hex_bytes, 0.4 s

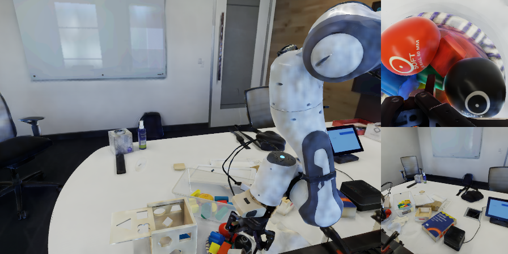R 181 613 552, -19 98 8, 88 21 -42, 76. Camera 667, 1 35 94, 100 -2 0

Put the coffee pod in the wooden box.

8078007FF80080080024D
